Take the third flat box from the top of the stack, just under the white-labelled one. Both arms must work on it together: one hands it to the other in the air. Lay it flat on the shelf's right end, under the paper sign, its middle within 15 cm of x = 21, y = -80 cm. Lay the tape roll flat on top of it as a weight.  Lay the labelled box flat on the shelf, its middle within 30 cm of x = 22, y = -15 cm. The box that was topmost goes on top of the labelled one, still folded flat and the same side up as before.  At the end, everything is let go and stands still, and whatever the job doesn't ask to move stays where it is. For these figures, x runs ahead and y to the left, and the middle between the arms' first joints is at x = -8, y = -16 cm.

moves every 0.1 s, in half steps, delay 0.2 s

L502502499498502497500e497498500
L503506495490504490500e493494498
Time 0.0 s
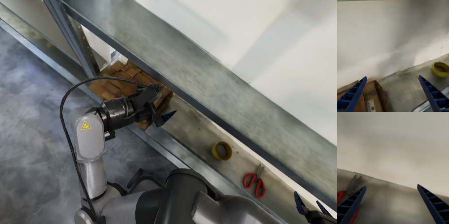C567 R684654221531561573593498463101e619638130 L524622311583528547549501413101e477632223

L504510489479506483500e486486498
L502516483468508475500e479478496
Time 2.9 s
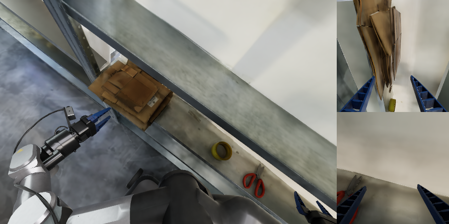C567 R684654221531561573593498463101e619638130 L466659307562523575515403517057e458603223

L522526526503498498492
L528522536
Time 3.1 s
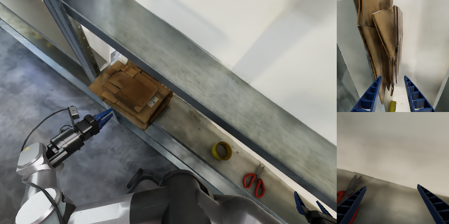C567 R684654221531561573593498463101e619638130 L468662310562522576514402516038e459606225

L537520544
L537512537
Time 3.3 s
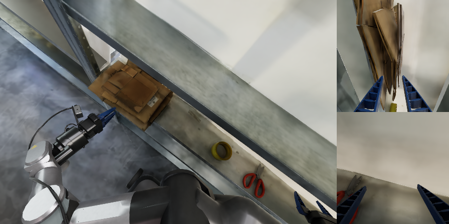C567 R684654221531561573593498463101e619638130 L470665313561521576514402516037e460608226

L528506529
L514502515508502494489
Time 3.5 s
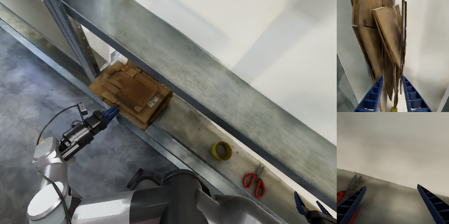C567 R684654221531561573593498463101e619638130 L474666317561521576513402516037e460609227

L506498505516502488489
L501502502515498486494
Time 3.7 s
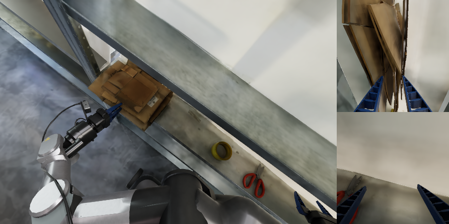C567 R684654221531561573593498463101e619638130 L476666319562518576512402513033e461612229

L502500503515498486500
L501500502508500491473
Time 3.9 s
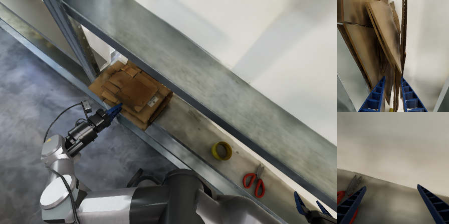C567 R684654221531561573593498463101e619638130 L476666319563511577507401508027e464616232

L501502504503500498473
L501500502502500499478
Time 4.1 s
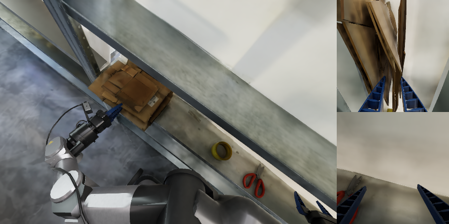C567 R684654221531561573593498463101e619638130 L476666319563506577504400504023e465619234

L501500502502500499479
L501500502500500500479
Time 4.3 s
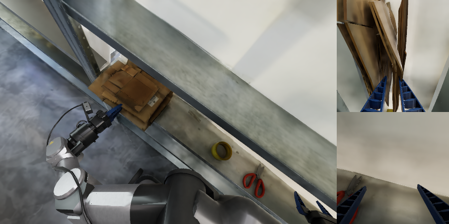C567 R684654221531561573593498463101e619638130 L476666319563505577504400504022e466620235

L501480502503500498490
L502460499506500495490
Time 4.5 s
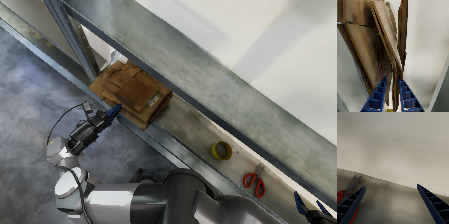C567 R684654221531561573593498463101e619638130 L476666319563505577504400504022e466619235

L497454500506498495490
L497458500505500496490
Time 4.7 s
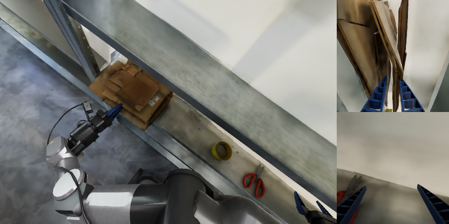C567 R684654221531561573593498463101e619638130 L476662319563503577502400502022e465618233

L497476500
L498492501
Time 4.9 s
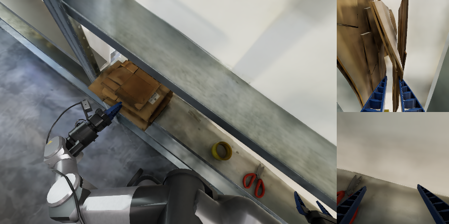C567 R684654221531561573593498463101e619638130 L476658319563501577501400500022e464616231

hold
hold
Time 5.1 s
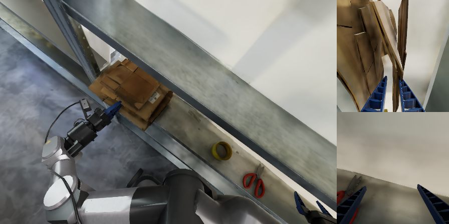C567 R684654221531561573593498463101e619638130 L476658319564500577501400500022e464616231

L513498490
L530500479
L564504452499504498490
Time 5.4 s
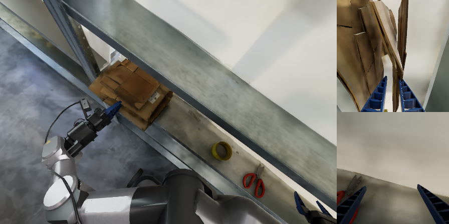C567 R684654221531561573593498463101e619638130 L477657319563500577501400500022e463615229

L590504433497506500490
L605504420497506500490
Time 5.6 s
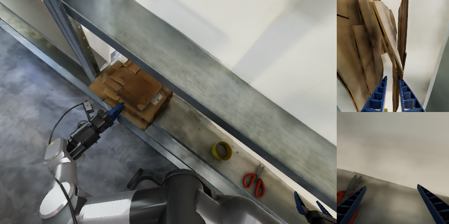C567 R684654221531561573593498463101e619638130 L483658315564500577501400500022e463614223

L608506418497504500490
L612506415497506500490
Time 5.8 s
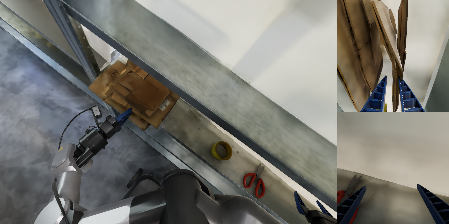C567 R684654221531561573593498463101e619638130 L494658307566501575501400500022e464612214

L612504415497506500490
L611504418497506500490
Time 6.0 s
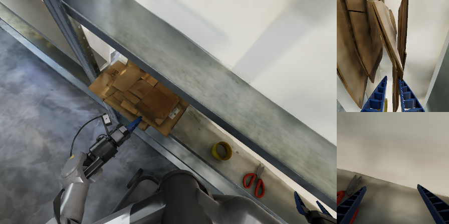C567 R684654221531561573593498463101e619638130 L506659299567502574502400501022e467610205

L611506418497506500490
L608508421497506500490
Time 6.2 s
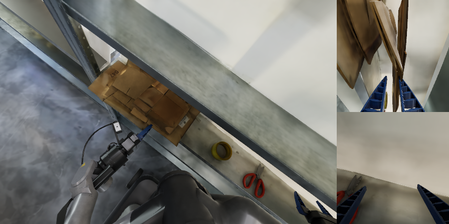C567 R684654221531561573593498463101e619638130 L517659290569503572502400502022e470609198

L606510425497504500490
L577538445
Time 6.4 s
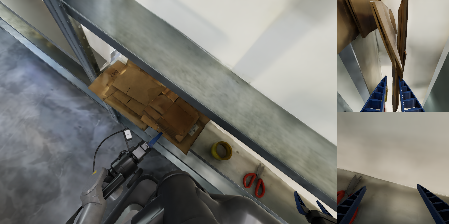C567 R684654221531561573593498463101e619638130 L529660282571504571503400502022e473608193

L547564466499502498490
L522578486
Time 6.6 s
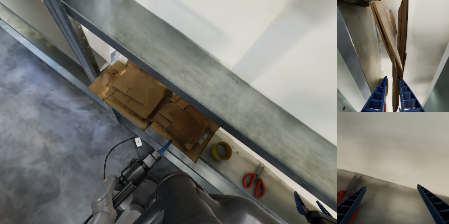C567 R684654221531561573593498463101e619638130 L537663276571504570503400503022e477610190

L510576497
L504556502e501538534
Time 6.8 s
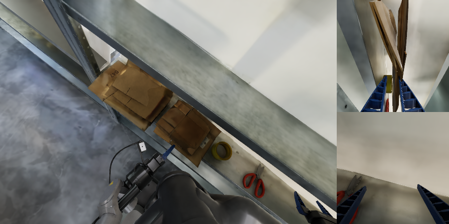C567 R684654221531561573593498463101e619638130 L540671274572504570503400503022e480615190

L506536501e495524529
L506516498499502498521
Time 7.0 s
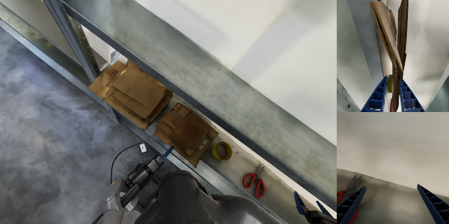C567 R684654221531561573593498463101e619638130 L539678274571504570503400503022e480619193

L504506499500502500521
L502504499500500500517
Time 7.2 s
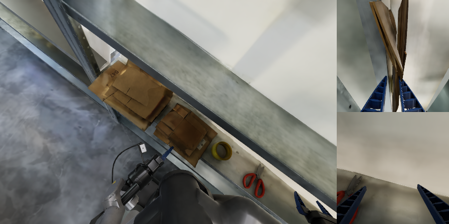C567 R684654221531561573593498463101e619638130 L540679274572504570503400503024e480621195

hold
hold
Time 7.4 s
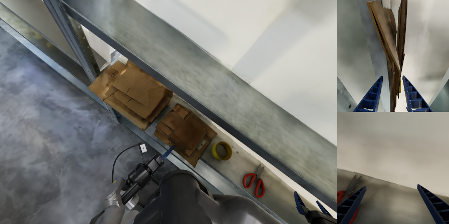C567 R684654221531561573593498463101e619638130 L540680274572504570503400503041e480621195

hold
hold
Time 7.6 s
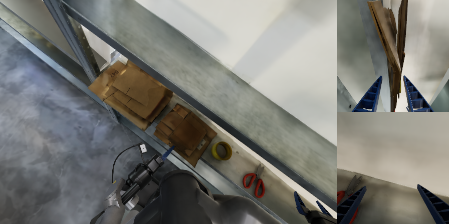C567 R684654221531561573593498463101e619638130 L540680274572504570503400503041e480621195

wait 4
L489498489
L477498477
L459484476502500506500
L449466484507500512500
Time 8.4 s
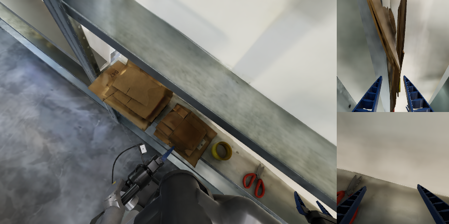C567 R684654221531561573593498463101e619638130 L539679272572503570502400503041e480620195

L444434516518498526500
L445410543525498539500
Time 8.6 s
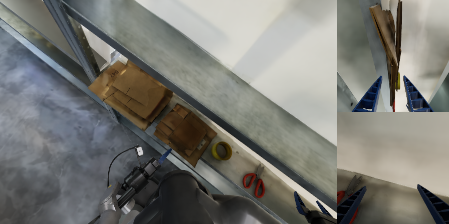C567 R684654221531561573593498463101e619638130 L534676270572504570506400500041e478615193

L454420561529500551500e467422490
L462442568530500558500e473440498
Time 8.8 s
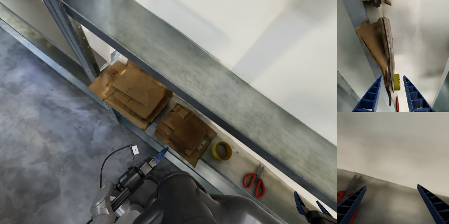C567 R684654221531561573593498463101e619638130 L528667275570508571519402491041e475608191

L466456580529502563500
L466466590531504572500
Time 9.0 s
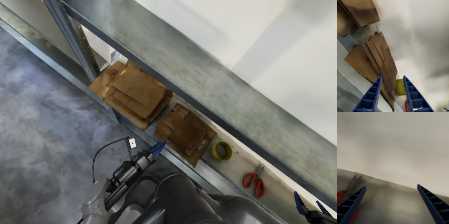C567 R684654221531561573593498463101e619638130 L524662282567514573540410481041e472602190

L466472600527506573500
L464478604521506572500
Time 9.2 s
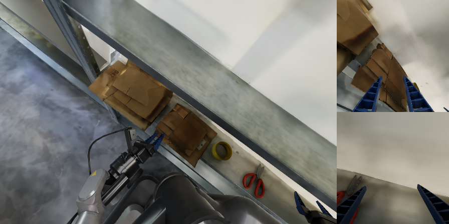C567 R684654221531561573593498463101e619638130 L520659291563524574562426472041e470598192

L465486608512506574500
L466494615505506575500
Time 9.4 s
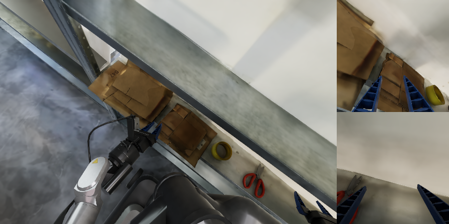C567 R684654221531561573593498463101e619638130 L516657302556535575578448466041e465594198

L473498605500508566500
L479500590499508557500
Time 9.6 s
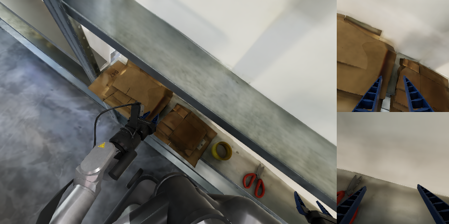C567 R684654221531561573593498463101e619638130 L511657315545548576589472465041e458586212

L486502559500506538500
L494502535498504524500
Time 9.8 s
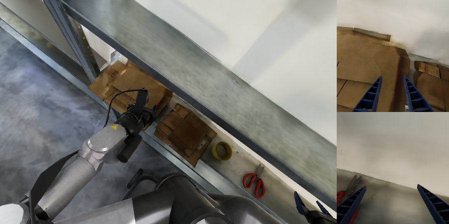C567 R684654221531561573593498463101e619638130 L508657325535556575593491464041e455578227

L492502516499500511500
L499500506
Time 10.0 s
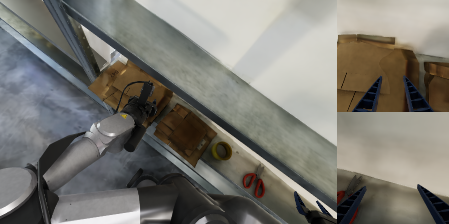C567 R684654221531561573593498463101e619638130 L507658329531560574593499463041e455573236

hold
hold
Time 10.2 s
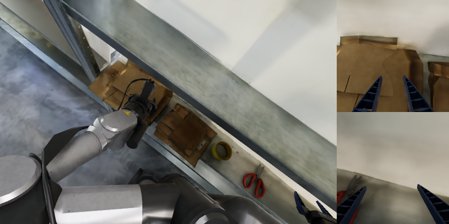C567 R684654221531561573593498463101e619638130 L507657329530560574592500462041e455571238

hold
hold
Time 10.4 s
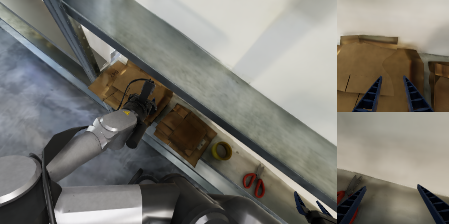C567 R684654221531561573593498463101e619638130 L507658329530560574593500462041e455572238

L512504509500504500500
L523508520502508499500
L550516542503514498500
L570524560506520498500
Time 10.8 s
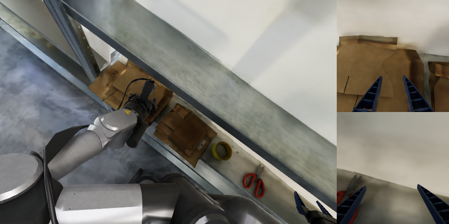C567 R684654221531561573593498463101e619638130 L509658331532560573591500460041e455573241

L584526569508524497500
L584526572506524495500
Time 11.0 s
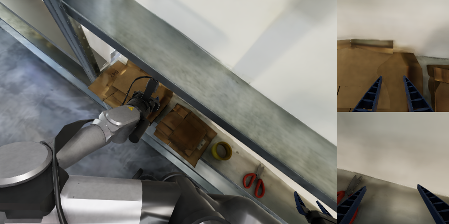C567 R684654221531561573593498463101e619638130 L516661337538558572589500454041e456577248

L571528561505520496500
L554528549504514499500
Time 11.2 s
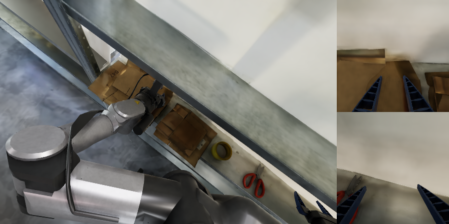C567 R684654221531561573593498463101e619638130 L524665344545556570584499446041e459583256

L532528528503508500500
L515524516
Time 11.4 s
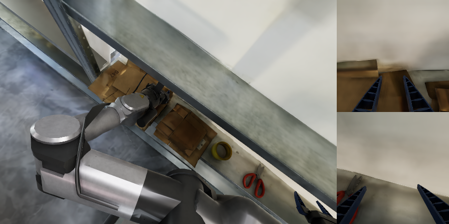C567 R684654221531561573593498463101e619638130 L529668349548555568581500442041e461587261

L487516503
L469504496
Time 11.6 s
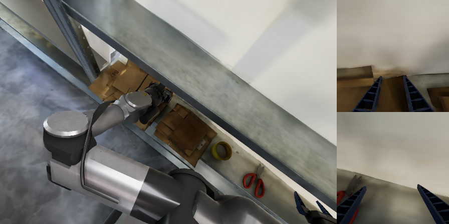C567 R684654221531561573593498463101e619638130 L531670351549555568581500441041e462590263

L458500495
L458500495
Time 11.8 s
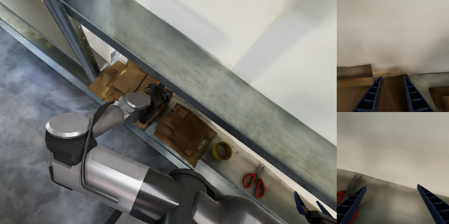C567 R684654221531561573593498463101e619638130 L528671350550554567580500440041e462592261

L470486498
L484474500
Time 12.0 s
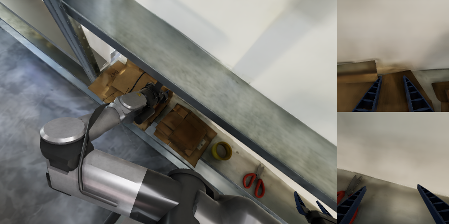C567 R684654221531561573593498463101e619638130 L525671350550554567580500440041e460591259

L478466517
L458468538497500502500
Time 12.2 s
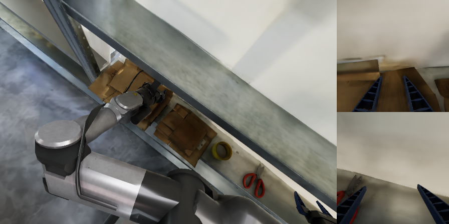C567 R684654221531561573593498463101e619638130 L523668350549555568581500441041e460589258

L430480567494496505500
L419490581493496508500
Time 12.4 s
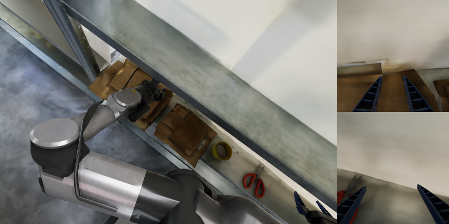C567 R684654221531561573593498463101e619638130 L519665353549555567581500441041e460586260

L418498587492496509500
L428500587487498510500
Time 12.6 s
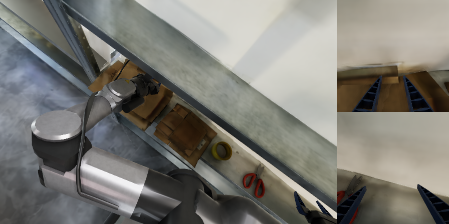C567 R684654221531561573593498463101e619638130 L510664361547559566581500442041e462584264

L440504582486498511500
L449506578487498513500
